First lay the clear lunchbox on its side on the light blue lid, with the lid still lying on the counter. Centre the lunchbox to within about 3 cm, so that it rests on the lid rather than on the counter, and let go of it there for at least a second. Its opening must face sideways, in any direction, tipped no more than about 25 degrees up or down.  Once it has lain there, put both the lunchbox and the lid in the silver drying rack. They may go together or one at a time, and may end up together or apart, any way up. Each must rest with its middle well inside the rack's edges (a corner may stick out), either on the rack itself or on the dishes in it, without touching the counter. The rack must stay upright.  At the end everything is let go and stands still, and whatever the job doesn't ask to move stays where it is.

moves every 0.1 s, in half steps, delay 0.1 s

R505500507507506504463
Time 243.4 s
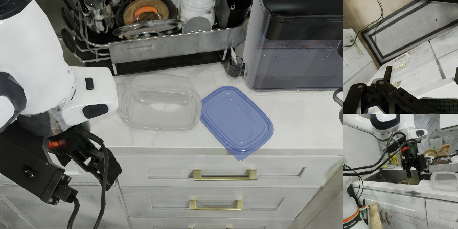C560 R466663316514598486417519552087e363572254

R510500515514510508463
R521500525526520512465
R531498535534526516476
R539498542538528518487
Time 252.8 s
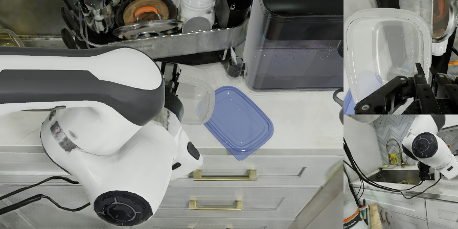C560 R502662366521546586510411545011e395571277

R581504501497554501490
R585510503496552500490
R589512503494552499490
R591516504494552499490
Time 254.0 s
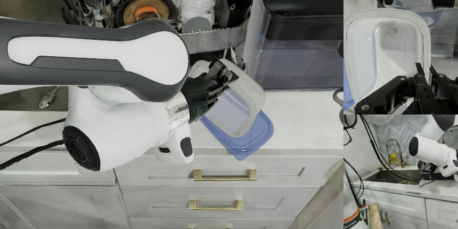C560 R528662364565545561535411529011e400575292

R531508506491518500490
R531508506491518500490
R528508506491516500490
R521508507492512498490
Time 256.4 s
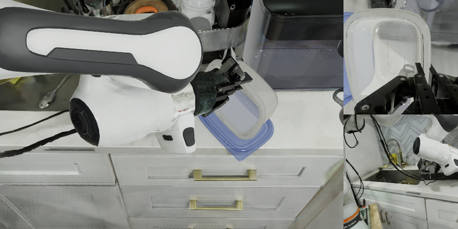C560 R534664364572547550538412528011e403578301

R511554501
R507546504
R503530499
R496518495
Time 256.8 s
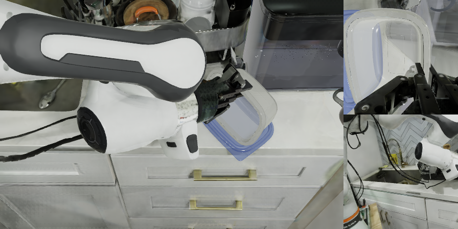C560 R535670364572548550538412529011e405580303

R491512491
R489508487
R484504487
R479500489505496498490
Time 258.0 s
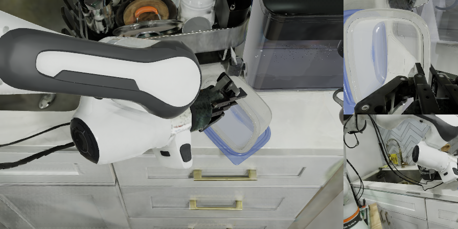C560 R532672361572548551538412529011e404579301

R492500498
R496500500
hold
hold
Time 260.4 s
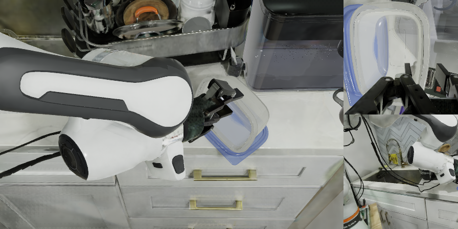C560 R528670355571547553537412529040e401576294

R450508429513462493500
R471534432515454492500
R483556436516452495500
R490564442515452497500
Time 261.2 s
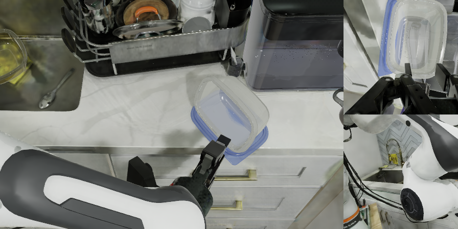C560 R523678335545532583515405528040e407576288

R522548485499476502500
R521540491498480499500
R520530493500482500500
R516526491501482498500
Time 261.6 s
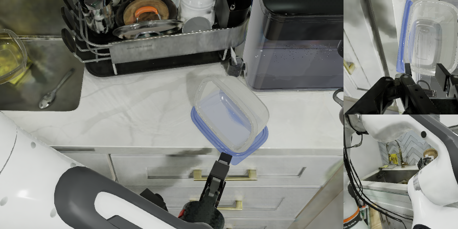C560 R524685331535530589512405528040e417583295

R516522488501484498500
R516522488501486498500
R515520490499486497500
R515520490500486496500
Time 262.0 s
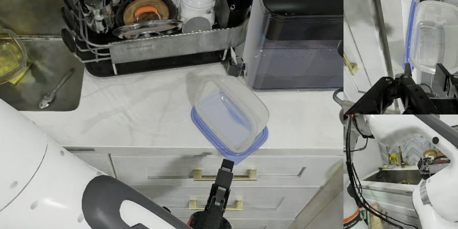C560 R525688329529528591510404527040e423587297

R512518491500486496500
R510514494499490497500
R508510498499492497500
R508504502499494497500
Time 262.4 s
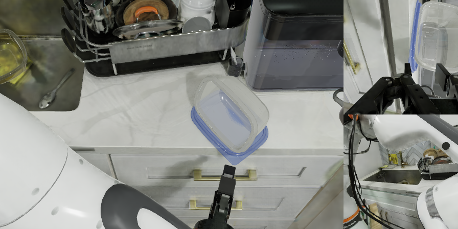C560 R526690327526528593508404526040e427591298

R507502504
R505500503
R504500502
hold
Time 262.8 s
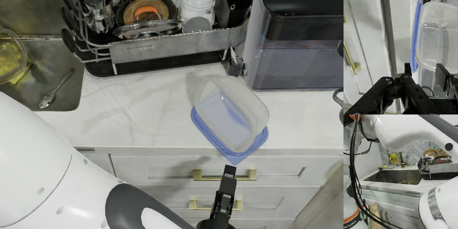C560 R527690328524528593508404527040e428591298

hold
hold
hold
hold
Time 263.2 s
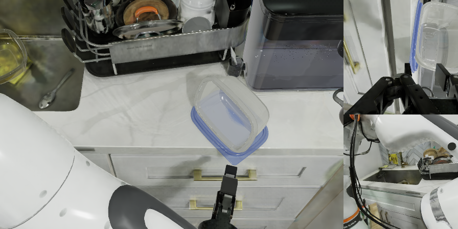C560 R527690328524527593506404527040e429592297

hold
R498510517511508497500
R498518533520514493500
R498524545528520490500
R497528544530520491500
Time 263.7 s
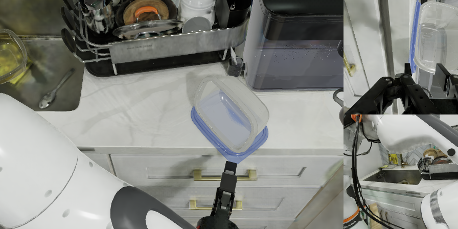C560 R527691331526522594505403522040e430593298

R496524537526520494500
R499516522519516494500
R506506515516514495500
R508498511514510496500
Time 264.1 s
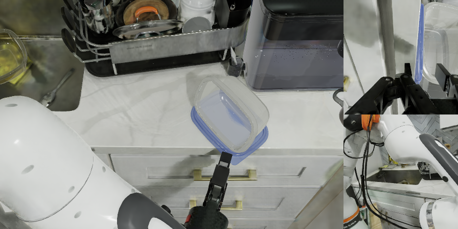C560 R526695338532510594503401510040e433597300

R510494510512510495500
R510496510512508495500
R512498511511508497500
R514502512511508497500
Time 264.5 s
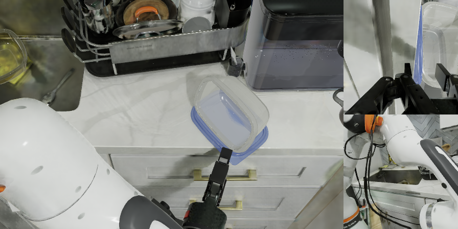C560 R527695341533505594501400504040e434599301

R514502508508506498500
R512502502505506498500
R512502500504506497500
R511500497501506498500
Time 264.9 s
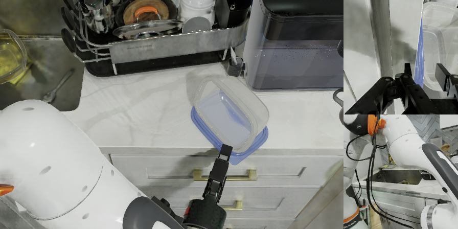C560 R527695342534501594501400501040e435600301

R511500497501506498500
R509500496501506498500
R506500497
R504502497
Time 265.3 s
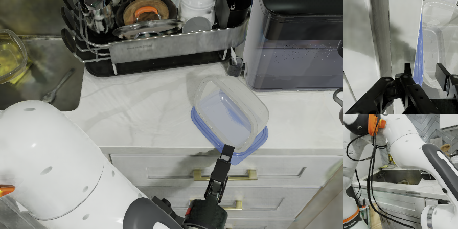C560 R528695342535500594500400501040e435600301

hold
hold
R499500502500502500460
R497500501500500500460
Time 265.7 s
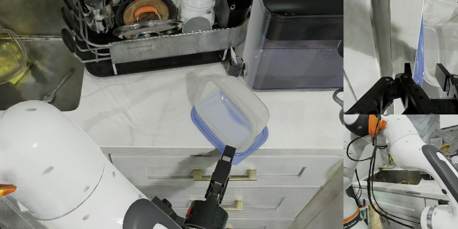C560 R529695342536500593499400500039e435600301

R497500501500500500463
R497500501499500502474
R497500501499500502484
R497500501499500502493
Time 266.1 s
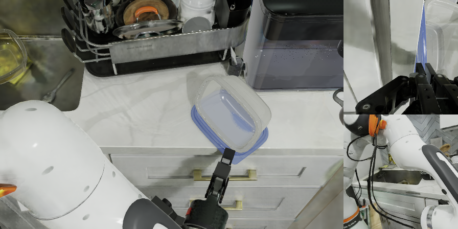C560 R529695342536500593499400500008e435600301

R497500501499500502493
R497500501499500502493
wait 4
R496482498
R497464496
R496428495
R494394494
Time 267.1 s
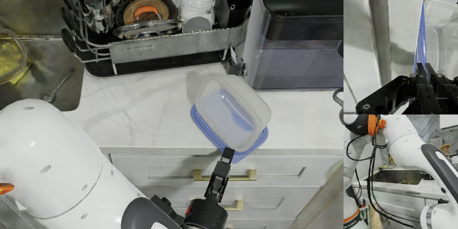C560 R529694342537500593499400500007e434599301

R486362501501488503493
R476342507501478503493
R464344519503466504493
R457356529503458504493
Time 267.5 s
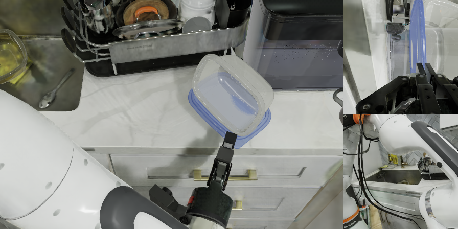C560 R527677343530500595500400500007e427590296

R457382538503452504493
R457400545503446504493
R457416550503444506493
R460428553503442506493
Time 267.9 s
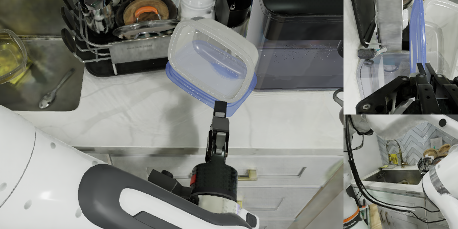C560 R520658350509498600501400498007e422585292

R465440561502444505493
R470454568500448504493
R477468567500454504493
R482484575500462504493
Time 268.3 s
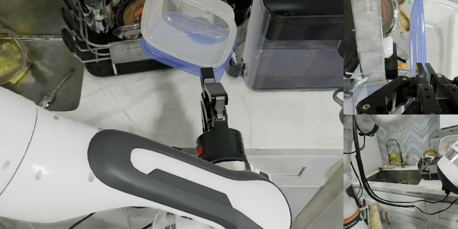C560 R513647360486496599503400496007e423586293

R485494578500468504493
R486500584498472504493
R493502560498478504493
R498506563499484502493
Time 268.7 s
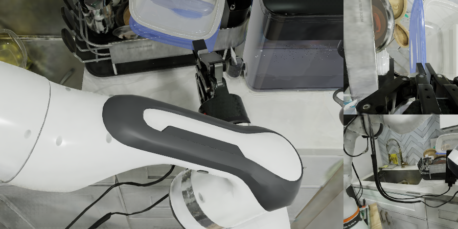C560 R510645372473495596505400497007e425589297

R503510565499488502493
R506512569499492502493
R510514569499494502493
R513512551
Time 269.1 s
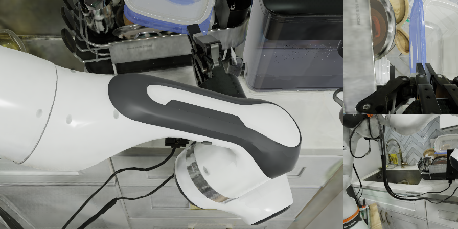C560 R508646381469496595505400497007e427591300

R516510543
R518508535
R518506535
R516506534
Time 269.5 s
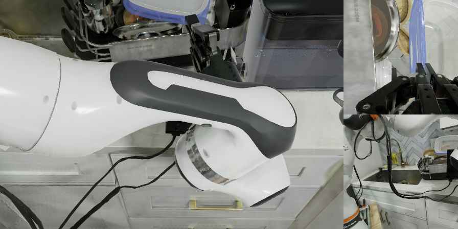C560 R507647387468496595504400497007e427593302

R515506531
R514506528
R514506528
R514506528
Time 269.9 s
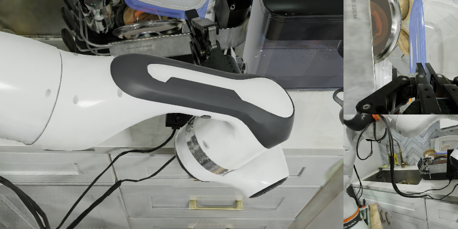C560 R507647391468496595504400497007e427594303

R514506524
R515506519
R516506513
R515504510
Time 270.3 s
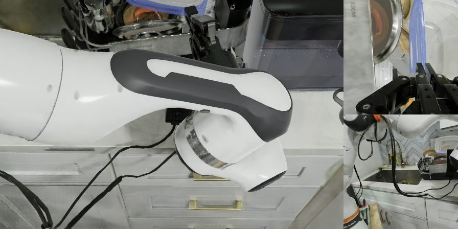C560 R507648393468496595504400497007e427594304

R514504508
R509502505
R506500501
R502498496
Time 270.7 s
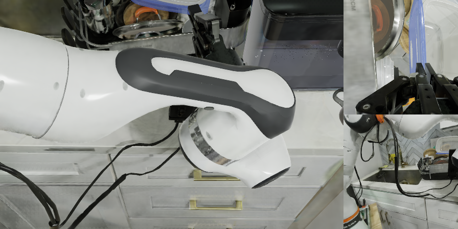C560 R509648395467496594505400498007e429596305

R500496496
R498496495
R496496495
R495498497
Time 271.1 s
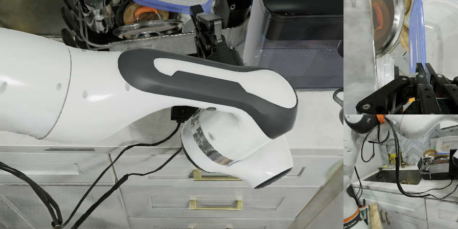C560 R510649394468496595505400498007e429596305

R494498499
R494498499
R495498497
R495498497
R497498496
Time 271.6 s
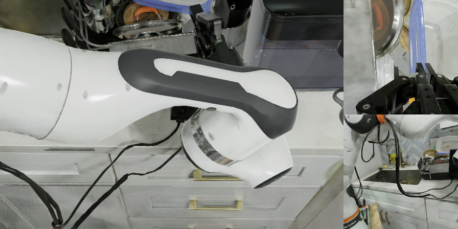C560 R510648394467496594506400498007e429596305

R497498496
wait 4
R500512504499500506493
R502520508498498512493
R502522508498498512493
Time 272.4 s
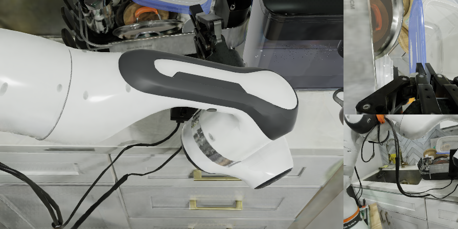C560 R509648394467495594507400498007e429597305

R504528509499498511493
R507528508500500509493
R510526507500500509493
R511522508501500507493
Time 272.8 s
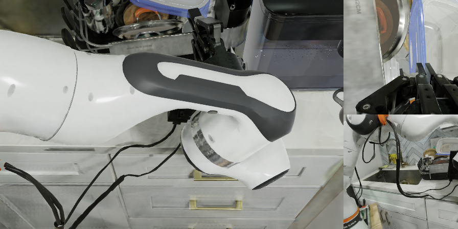C560 R509652395467495594511401499007e430598306

R511520508
R511520508
R511516508
R512512507
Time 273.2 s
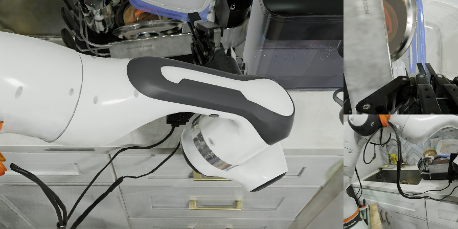C560 R509654395467495594514401500007e431599306

R512508507
R512504507
R512502507
R510502507
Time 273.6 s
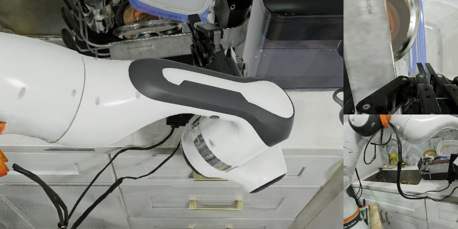C560 R509655395467495594514401499007e431599306

R508504507
R507504504
R504504502
hold
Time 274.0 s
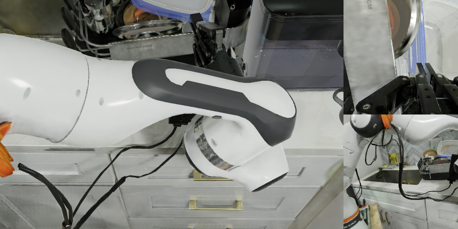C560 R510656396467494594514401499007e432601307

hold
R500498500499500502527
R500498500499500502527
R500498500497500501525
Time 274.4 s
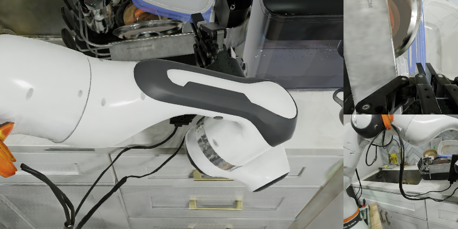C560 R510656396467494594514401498014e433601307

R498500499498500499515
R498502499498500499506
hold
hold
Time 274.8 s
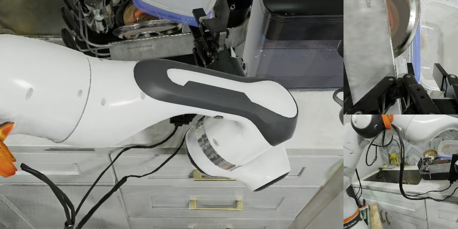C560 R510655396466494594515401499034e433601307

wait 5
R509502471
R518502446
R519500440
R519496435
R513496443
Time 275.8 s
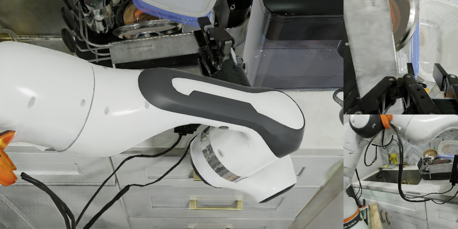C560 R513656390468495594514401500034e434601305

R508496452
R505498462
R503498470
R503500474
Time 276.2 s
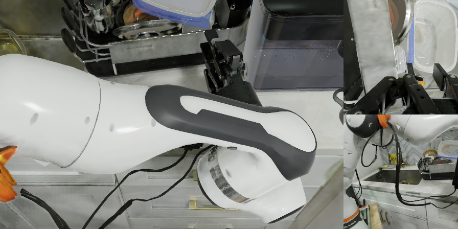C560 R516656383468495595514401500034e435601302

R501500478
R503500479
R503500479
R503502479
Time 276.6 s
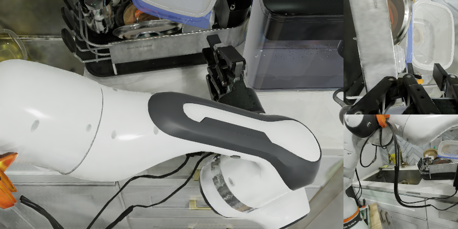C560 R517655379468495595515401500034e436601301

R501502485
R499502490
R498502495
R497502496
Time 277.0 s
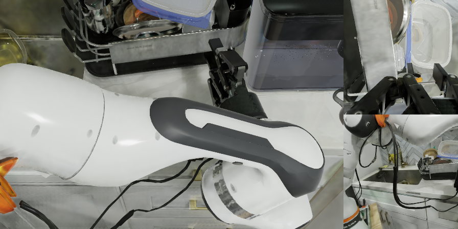C560 R517655377468495595515401499034e436601300

R496502498
R496502498
hold
hold
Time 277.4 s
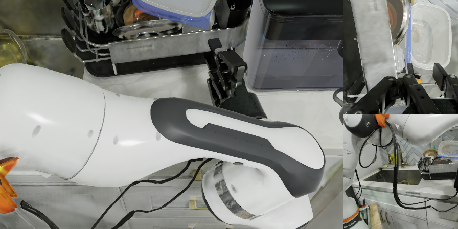C560 R517655377467494594515401499034e437601300

hold
hold
hold
hold
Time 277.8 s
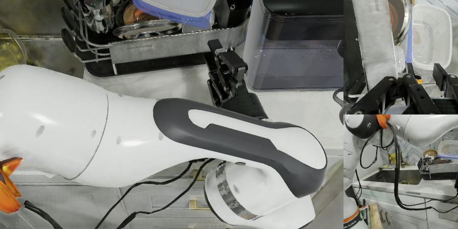C560 R517656377466494594514401499034e437602300

hold
hold
hold
hold
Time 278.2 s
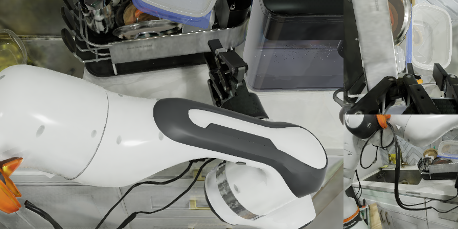C560 R517656377466495594514401499034e437602300

hold
hold
hold
hold
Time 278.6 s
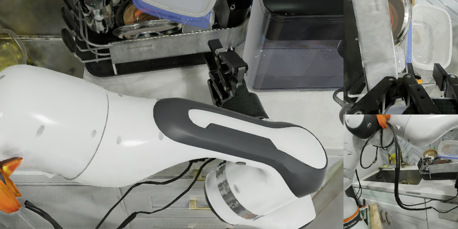C560 R517656377466495594514401499034e437602300

hold
hold
hold
hold
